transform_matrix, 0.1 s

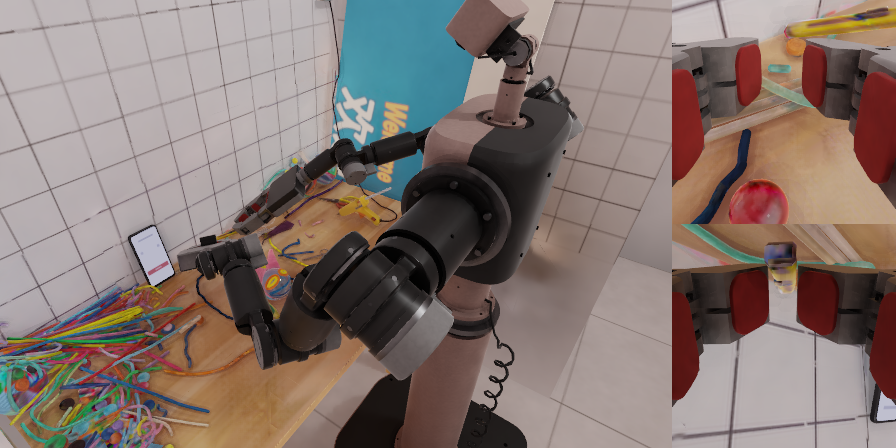R 700 26 51, 62 47 -63, -61 80 0, 13. L 707 121 30, 69 -50 -52, -59 -81 0, 32. Camera -169 702 788, 49 -67 -56, -81 -59 0
right matrix: -0.500 -0.606 0.619 0.700 -0.377 0.796 0.474 0.026 -0.779 0.004 -0.626 0.051; gripper: 0.013
left matrix: 0.417 -0.589 0.692 0.707 -0.305 -0.808 -0.504 0.121 0.856 0.000 -0.517 0.030; gripper: 0.032

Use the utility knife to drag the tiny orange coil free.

right matrix: -0.501 -0.606 0.619 0.700 -0.377 0.796 0.474 0.026 -0.779 0.004 -0.627 0.051; gripper: 0.012
left matrix: 0.414 -0.590 0.694 0.715 -0.306 -0.808 -0.504 0.127 0.857 -0.003 -0.515 0.042
